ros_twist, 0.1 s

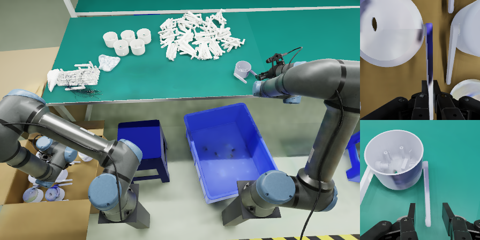R 671 -444 54, 60 27 -75, 42 -91 0, 36. L 300 727 -301, 0 3 -100, 100 2 0, 7. Camera -192 38 1005, 52 -1 -86, -3 -100 -1

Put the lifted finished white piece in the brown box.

right_twist: {linear: {x: 0.021, y: 0.010, z: -0.024}, angular: {x: 0.00, y: 0.00, z: 0.00}}
right_gripper: {position: 0.036}
left_twist: {linear: {x: 0.003, y: 0.005, z: -0.049}, angular: {x: 0.00, y: 0.00, z: 0.00}}
left_gripper: {position: 0.000}
